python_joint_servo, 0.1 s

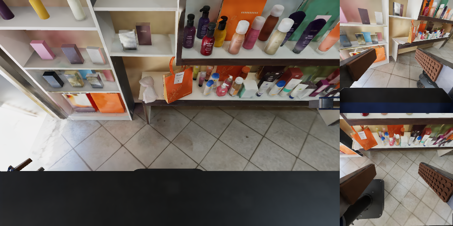R joints 40 -71 -160 94 94 21, 283 -443 595, 55 -3 -83, -1 -100 3, 75. L joints -74 -44 66 109 -93 4, 206 566 256, 85 -46 -25, -46 -88 8, 75. Torso joints 51. Base. Camera 21 -1 966, 53 -1 -85, 0 -100 1
right.servo_j([0.704, -1.245, -2.801, 1.647, 1.646, 0.365])
right.gripper.move(0.075)
left.servo_j([-1.296, -0.774, 1.145, 1.906, -1.619, 0.065])
left.gripper.move(0.075)
torso.move(0.051)
base.move(0.000, 0.000, 0.000)

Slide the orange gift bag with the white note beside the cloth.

right.servo_j([0.703, -1.245, -2.801, 1.647, 1.645, 0.365])
left.servo_j([-1.296, -0.773, 1.147, 1.906, -1.619, 0.065])
torso.move(0.032)
